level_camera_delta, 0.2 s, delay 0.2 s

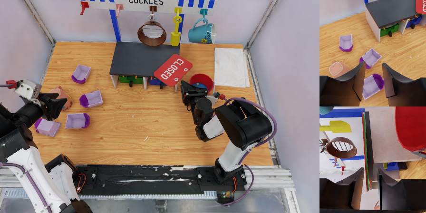R 123 734 488, -10 8 99, 2 100 -8, 24. L -342 594 338, 42 21 88, 90 4 -43, 33. Camera 855, 1 89 46, 100 -2 0

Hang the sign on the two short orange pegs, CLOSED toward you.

R504492504503503501501 L510500489498511496501
